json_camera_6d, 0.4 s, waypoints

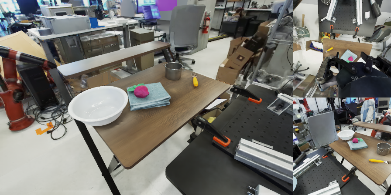R 155 -241 342, 16 79 60, -65 54 -53, 87. Camera 379, -3 -81 -58
{"arm": {"position": [0.155, -0.241, 0.342], "rotation": [0.740, 0.305, -0.600, -0.654, 0.537, -0.533], "gripper": 0.087}}

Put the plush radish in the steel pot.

{"arm": {"position": [0.028, -0.242, 0.431], "rotation": [0.640, 0.431, -0.636, -0.767, 0.394, -0.506], "gripper": 0.087}}
